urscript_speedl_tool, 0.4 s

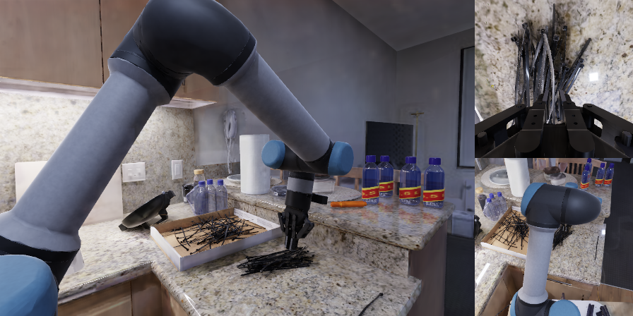R 154 304 670, -19 97 -12, 52 0 -85, 12. Camera 365, 0 7 100, 100 2 0

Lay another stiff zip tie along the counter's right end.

speedl(in_tool([0.001, 0.000, 0.010, 0.00, 0.00, -0.01]), a=5)
rq_move(219)
